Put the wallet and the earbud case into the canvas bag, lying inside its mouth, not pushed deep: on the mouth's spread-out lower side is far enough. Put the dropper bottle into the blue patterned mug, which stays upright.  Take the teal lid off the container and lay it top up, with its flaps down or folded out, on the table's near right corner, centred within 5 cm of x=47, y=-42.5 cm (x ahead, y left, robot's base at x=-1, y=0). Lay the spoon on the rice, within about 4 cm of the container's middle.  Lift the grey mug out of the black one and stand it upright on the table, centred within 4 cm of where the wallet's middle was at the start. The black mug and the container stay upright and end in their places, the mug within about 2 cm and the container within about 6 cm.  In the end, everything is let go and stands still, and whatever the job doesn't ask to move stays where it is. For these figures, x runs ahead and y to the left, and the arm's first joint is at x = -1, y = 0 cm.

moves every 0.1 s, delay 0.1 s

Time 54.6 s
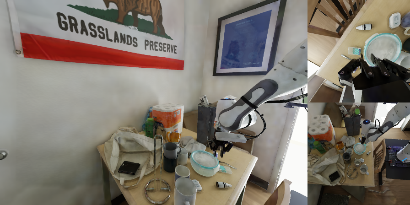C512 R597615401501600501401500516035e634474319

R500498497
R500498497
R500498497
R500498497
R500498497
R501498497
R501498497
R501498497
R500502497
R499506496500499500500
R499511497
R499514498
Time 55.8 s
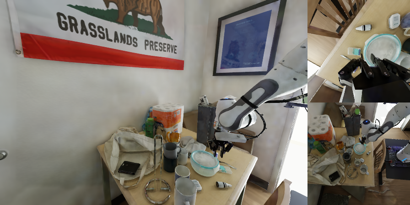C512 R597615401501600500401501516035e634474319

R499518500
R499521502
R498521504
R497520505
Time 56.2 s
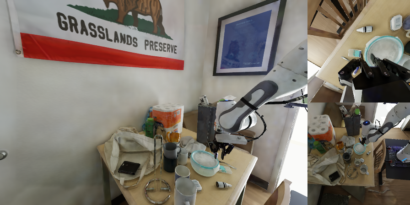C512 R597617399502600499401502516035e634474320

R497517505
R497514506
R496512506
R496510506
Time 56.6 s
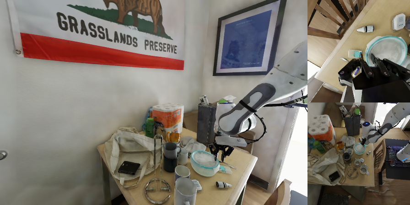C512 R597620399502600499401502516035e633475321

R496509506502499502465
R496508506502499502465
R496508506502499502468
R497508504501499501478
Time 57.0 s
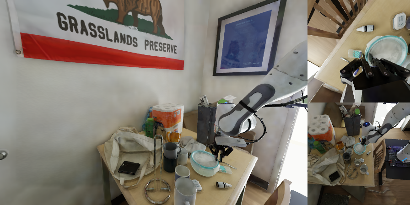C512 R597621400502600500401502516017e633476322

R498506502500499501488
R499505501500499501492
R499505501500499501492
R499505501500499501492
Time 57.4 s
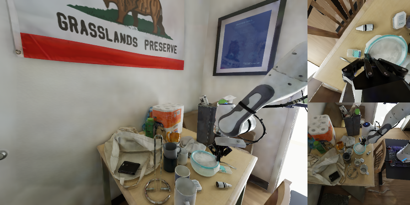C512 R597621400501600501401501515008e632476322

R499505501
R499505501
R499505500
R499505500
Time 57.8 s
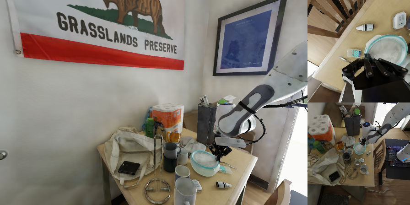C512 R597621400501600501401501514008e633476322

R499494500
R499482500
R499466500
R499449500
R499450500
R500456499
R502467497
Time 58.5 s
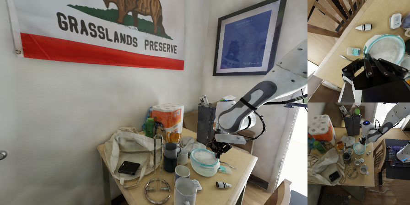C512 R596615401500600501401500514008e634474320

R504479494
R505486493
R505487493
R504487495
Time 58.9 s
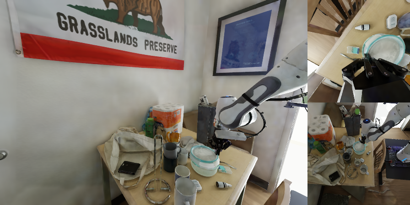C512 R595611401500600501401499514008e635473317

R503489497
R503493498
R503498499
R503502499
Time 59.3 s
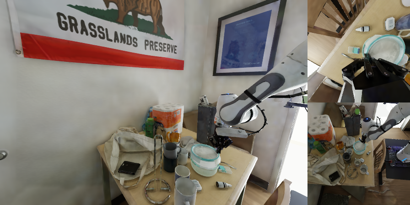C512 R596608400500600500401500514008e637472315

R502503500
R501503500
R500502501
R499502501
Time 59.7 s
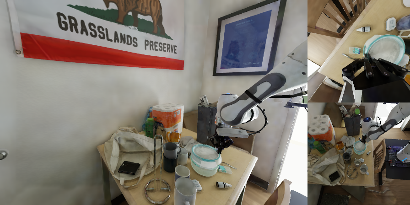C512 R597608400500600500401500514008e637471315

R499501502
R498501502
R498501502
R498501502
R512495505
R525488509
R524488508
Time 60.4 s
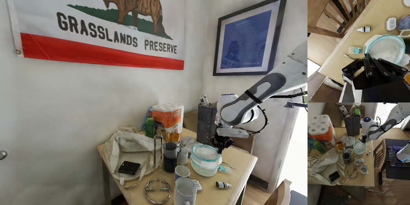C512 R598608400501600500401501515008e637471315

R531486508
R536486506
R542487505
R546487505498498500492
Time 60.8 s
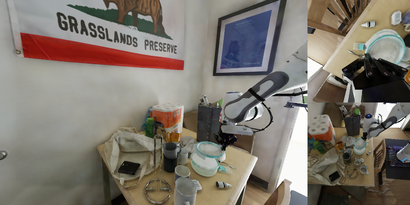C512 R607605405501600502401500517008e640471314

R547487505498498500492
R546487505498497500492
R546488505498497501492
R545490505498497501492
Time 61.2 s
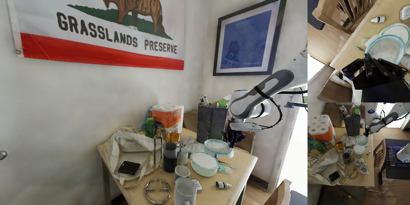C512 R621603409501600502402501517008e643470313

R545492506498497501492
R543494507498497501492
R542496508498497501492
R542498510498497501492
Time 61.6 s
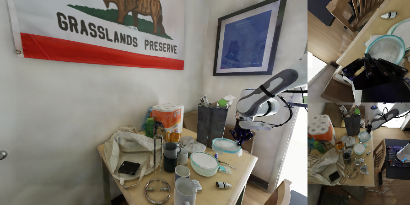C512 R636602411502600502401501517008e647469313

R541501513498497502492
R541504516498498502492
R540509519498498502492
R539513521498498502492
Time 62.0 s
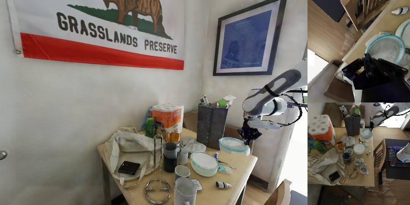C512 R649602414502600502401502516008e649470315

R537515524498498502492
R536516526498498502492
R535517530498498502492
R534518532499498503492
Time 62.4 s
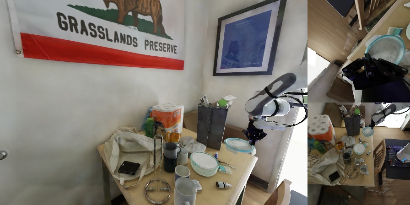C512 R661604418503600501401502516008e650472320

R532519535499498503492
R531520537499498503492
R528522539499498502492
R525523541498498502492
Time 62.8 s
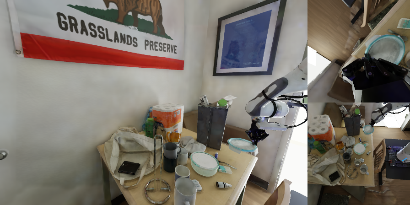C512 R673609426503600502401502516008e651478330

R521525542498498503492
R519527543498498503492
R515532541498498504492
R512534538498498504492
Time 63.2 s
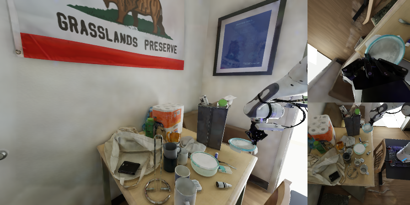C512 R681615436504600501401503517008e653485339

R506528529499498504492
R501528522499498504492
R498526517499498504492
R496522514499498504492
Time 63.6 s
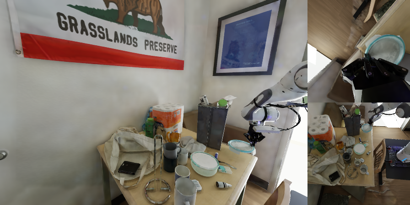C512 R685622442504600501401504517008e654492346

R496521512500498504492
R495520510500498504492
R495518508500498504492
R495515508501498504492
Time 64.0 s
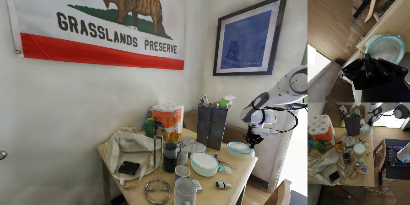C512 R686627444504600499401504516008e654496350

R495514508501498504492
R496514509502498504492
R496515509502498504492
R496516509502498504492
